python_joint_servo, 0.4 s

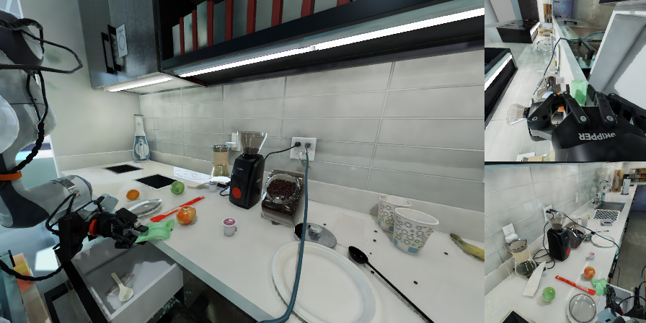R joints 72 47 -15 -134 -48 107 82, 310 70 7, 36 -92 -15, -7 14 -99, 44. Camera 91 -410 355, 85 48 -21, 50 -86 4
arm.servo_j([1.263, 0.814, -0.259, -2.347, -0.835, 1.866, 1.424])
arm.gripper.move(0.044)

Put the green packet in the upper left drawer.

arm.servo_j([1.269, 0.832, -0.281, -2.369, -0.879, 1.896, 1.470])
